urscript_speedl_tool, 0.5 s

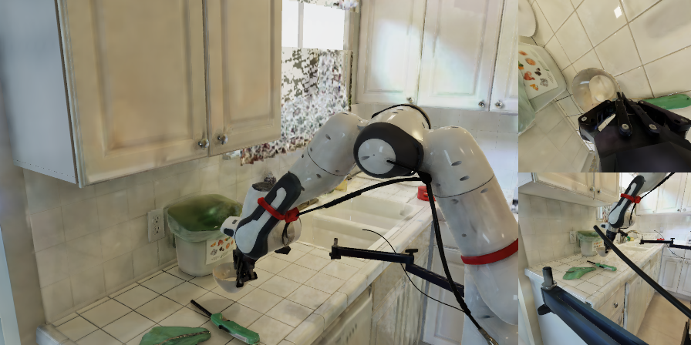R -58 639 1138, -21 95 24, 41 31 -86, 5. Camera 736, 0 25 97, 100 0 0

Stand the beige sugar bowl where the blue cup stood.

speedl(in_tool([0.122, 0.093, -0.033, 0.02, 0.06, 0.19]), a=5)
rq_move(255)
